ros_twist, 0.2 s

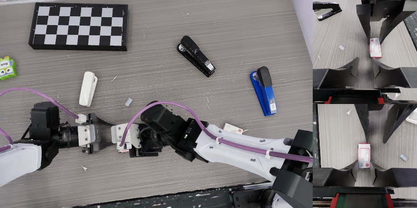R 202 46 19, 0 73 -69, 100 1 0, 39. L 236 115 26, 3 -95 -32, -100 -3 -3, 49. Camera 120 11 733, 27 -5 -96, -12 -99 2

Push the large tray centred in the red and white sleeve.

right_twist: {linear: {x: 0.002, y: -0.001, z: 0.000}, angular: {x: 0.00, y: 0.00, z: 0.00}}
right_gripper: {position: 0.036}
left_twist: {linear: {x: -0.001, y: 0.000, z: 0.002}, angular: {x: -0.01, y: -0.01, z: 0.01}}
left_gripper: {position: 0.050}
